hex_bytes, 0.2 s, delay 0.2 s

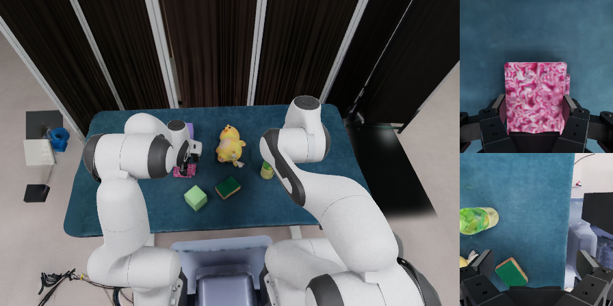R 216 867 519, 1 100 -1, 8 -1 -100, 85. L -194 1166 680, 0 100 0, -4 0 -100, 55. Camera 1188, 1 83 55, 100 -2 0

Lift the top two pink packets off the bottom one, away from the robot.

8008008008008008000047FE801784800800800D2A
